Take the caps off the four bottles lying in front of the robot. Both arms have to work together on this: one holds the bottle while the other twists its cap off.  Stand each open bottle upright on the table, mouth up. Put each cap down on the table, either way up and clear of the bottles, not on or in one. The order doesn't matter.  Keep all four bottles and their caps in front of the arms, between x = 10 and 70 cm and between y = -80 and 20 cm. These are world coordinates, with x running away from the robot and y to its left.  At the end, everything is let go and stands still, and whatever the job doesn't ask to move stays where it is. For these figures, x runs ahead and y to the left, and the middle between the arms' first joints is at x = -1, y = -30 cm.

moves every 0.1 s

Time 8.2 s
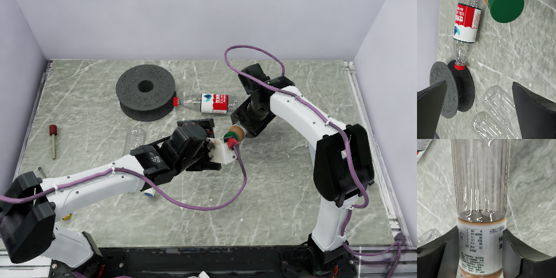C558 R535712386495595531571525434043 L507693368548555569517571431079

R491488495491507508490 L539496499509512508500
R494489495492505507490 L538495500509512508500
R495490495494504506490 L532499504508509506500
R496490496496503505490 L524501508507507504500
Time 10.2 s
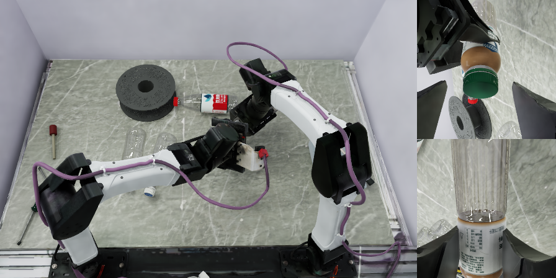C558 R533709384490597524565524428043 L525697373553553566499578438079

hold
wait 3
L498503500
L496505500
L496505500500500501486
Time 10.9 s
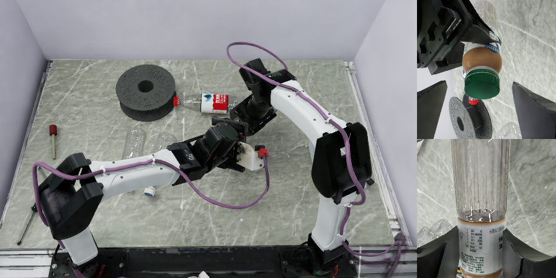C558 R533709384490597524565525428043 L526696373553553566500578438077

L496505500500500501486
L497505498499500501476
L497505498499500501485
L497506498499500501462
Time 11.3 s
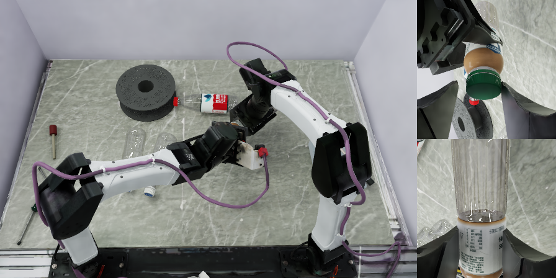C558 R533709384490596524565525428043 L526696373554552566500578438048

L497506498499500502471
L497505498499500501480
R500501498 L497504498499500501486
R500501498 L497504498499499501486
R500501498 L497504498500499501486
L496503498495495496490
L495502496491491490490
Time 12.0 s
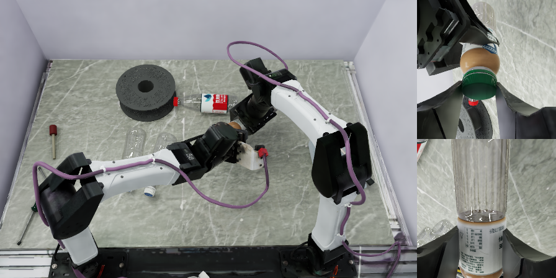C558 R533708385490596525564525428043 L526697373554553566501578437038

L496502496479480475490
L496502496468470462490
L495502496459462452490
R499500498 L495502495454458447490
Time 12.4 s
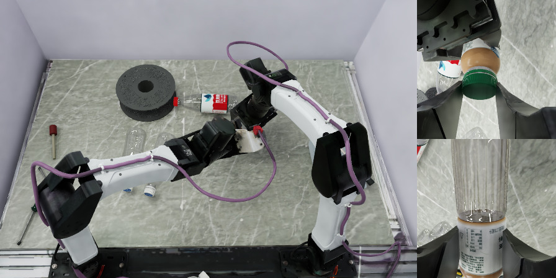C558 R534709385491596526565525428043 L526696374555550567540554426038

R498500498 L495502494451456446490
R498500497 L495502493450456445490
R497500497 L495502491457464455490
R498500497 L496501489465472465490
